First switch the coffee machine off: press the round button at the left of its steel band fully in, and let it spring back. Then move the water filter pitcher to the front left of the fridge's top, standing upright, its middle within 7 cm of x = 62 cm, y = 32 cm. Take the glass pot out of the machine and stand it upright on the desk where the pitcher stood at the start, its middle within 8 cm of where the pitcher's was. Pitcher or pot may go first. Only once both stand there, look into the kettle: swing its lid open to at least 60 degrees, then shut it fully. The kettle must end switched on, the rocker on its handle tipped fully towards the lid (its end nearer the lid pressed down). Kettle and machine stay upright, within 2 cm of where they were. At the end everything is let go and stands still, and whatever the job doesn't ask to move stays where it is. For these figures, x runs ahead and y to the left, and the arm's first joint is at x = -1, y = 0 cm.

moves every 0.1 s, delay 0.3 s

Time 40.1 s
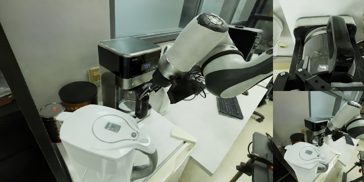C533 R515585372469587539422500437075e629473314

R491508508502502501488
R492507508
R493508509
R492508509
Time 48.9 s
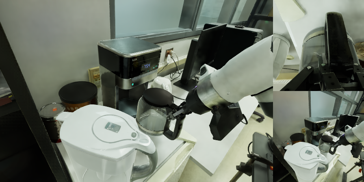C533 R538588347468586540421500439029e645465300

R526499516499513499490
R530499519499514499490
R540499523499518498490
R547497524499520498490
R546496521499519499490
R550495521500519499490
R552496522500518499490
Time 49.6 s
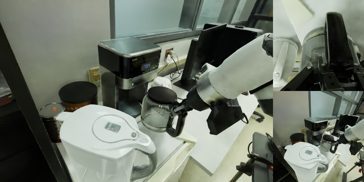C533 R544590353475587542414500450029e647464300

R551497520500517499490
R553497522500516499490
R554498522500515499490
R554498522501514499490
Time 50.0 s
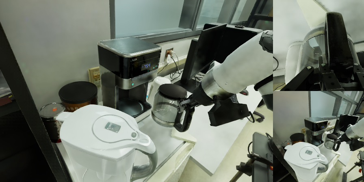C533 R554590360482588544407500463029e650464299

R555499522501514499490
R555500523501513499490
R554499522502512499490
R553503523502512500490
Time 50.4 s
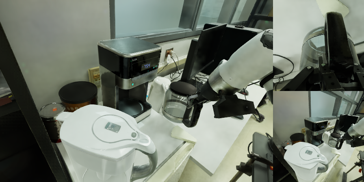C533 R566590368488588545403500475029e655463299

R552506523502512500490
R549509522502511500490
R544516520501511501490
R539524519501511501490
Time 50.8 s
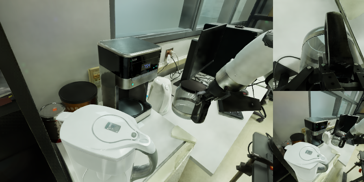C533 R579592376494588546401501485029e658463299

R531526515501510501490
R525535514500509501490
R520541514500509501490
R514538514500508501490
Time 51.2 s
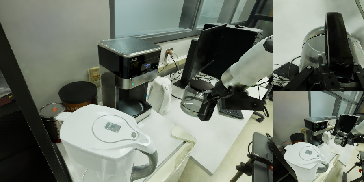C533 R590597383498588548400501495029e657463302

R511541515500508501490
R509544516500508501490
R507540515501507501490
R507544515500507501490
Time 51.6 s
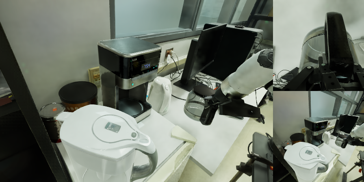C533 R596607385502588547400501502029e650465309

R506543514500507501490
R506538512500506501490
R505535509500505501490
R504530507500503501490
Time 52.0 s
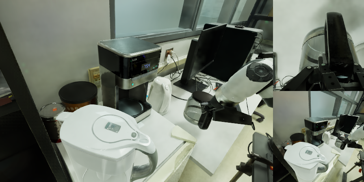C533 R597619389505588547400501508029e642470318

R503525505
R503517504
R503514503
R503512502
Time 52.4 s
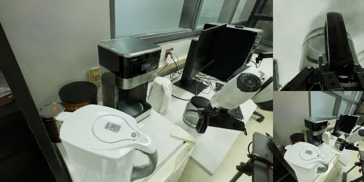C533 R598628390507588547401502511029e635475324

R503511501
R503510500e501505510
R503510500e501505510
R503510500
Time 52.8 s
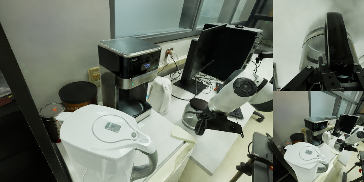C533 R598632391507588547401502511029e632478327

R503509501
R503508500
R503507498
R504506497
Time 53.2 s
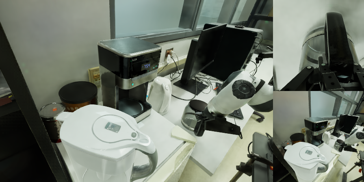C533 R598634391506588547401501510029e631479329

R504506497
R504506497
R504506497
R504506497
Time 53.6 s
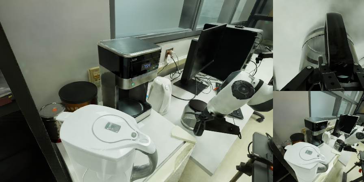C533 R598634392506588547401501510029e631479329

R504505498
R504504499
R504502500
R504501500
